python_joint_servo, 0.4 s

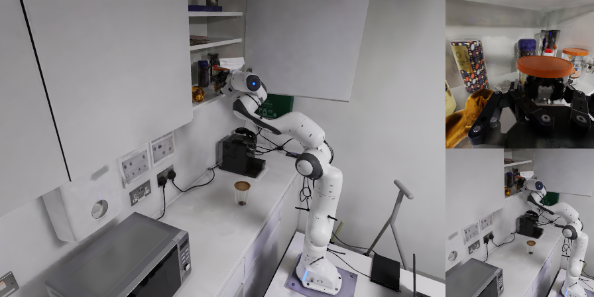R joints 11 -2 -20 -69 -42 142 -141, 643 -156 768, 83 -54 -11, -54 -84 0, 72. Camera -147 1131 1071, 46 -77 -43, -86 -51 0
arm.servo_j([0.199, -0.042, -0.343, -1.203, -0.741, 2.483, -2.464])
arm.gripper.move(0.072)

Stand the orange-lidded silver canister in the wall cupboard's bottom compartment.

arm.servo_j([0.117, 0.199, -0.375, -0.920, -0.573, 2.500, -2.555])
arm.gripper.move(0.032)
